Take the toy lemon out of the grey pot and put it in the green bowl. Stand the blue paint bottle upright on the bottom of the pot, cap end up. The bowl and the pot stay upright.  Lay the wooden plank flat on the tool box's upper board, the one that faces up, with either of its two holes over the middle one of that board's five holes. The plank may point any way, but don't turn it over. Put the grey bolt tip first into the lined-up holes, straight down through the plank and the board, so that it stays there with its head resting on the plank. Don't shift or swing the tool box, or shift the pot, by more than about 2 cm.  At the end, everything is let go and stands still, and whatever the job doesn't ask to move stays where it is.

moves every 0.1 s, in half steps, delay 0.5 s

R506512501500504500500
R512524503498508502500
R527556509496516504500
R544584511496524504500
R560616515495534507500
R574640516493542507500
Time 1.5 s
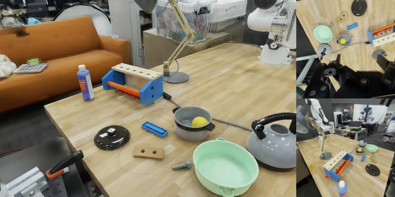C529 R497490376517597515452495588088e394434290

R580652517491546507500
R585656518491546509500
R585656520491548509500
R585654520493548511500
R587652522493548511500
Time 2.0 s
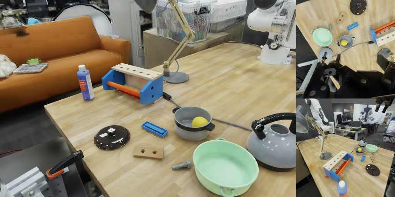C529 R503505378515598512466494594088e401432295

R590648526495548511500
R592646530497546510500
R592648534497546512500
R588646532497544512500
R586644530499542510500
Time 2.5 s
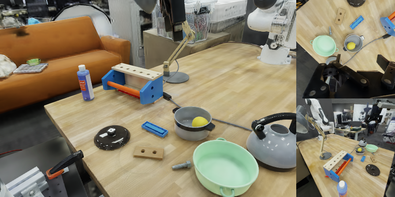C529 R517535381510599504495497600088e421430309

R575634525499536508500
R563626519499528506500
R546604515498518504500
R531586510498512500500
R521558508500506498500
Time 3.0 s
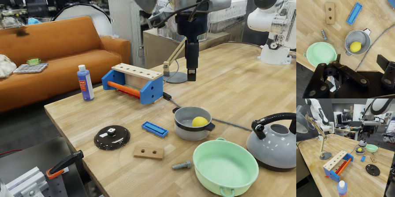C529 R529560385504600501520499598088e444436320

R515538506
R512516503
R510504501
R510496501
R510496501
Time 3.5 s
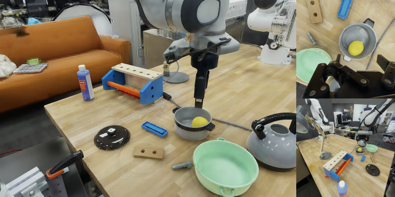C529 R536583387499600501533500594088e461446328

R508496499
R508498499
R506498499
hold
hold
